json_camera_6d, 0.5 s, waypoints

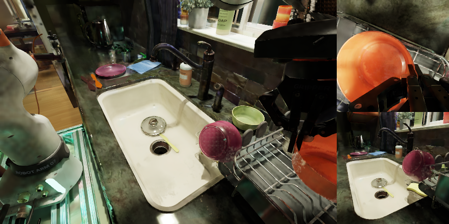R 214 55 269, 5 93 36, -74 -21 64, 4. Camera 452, 0 -78 -62
{"arm": {"position": [0.214, 0.055, 0.269], "rotation": [-0.671, 0.295, -0.680, -0.740, -0.208, 0.640], "gripper": 0.004}}

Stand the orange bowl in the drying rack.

{"arm": {"position": [0.291, 0.180, 0.306], "rotation": [-0.622, 0.305, -0.721, -0.783, -0.205, 0.588], "gripper": 0.000}}
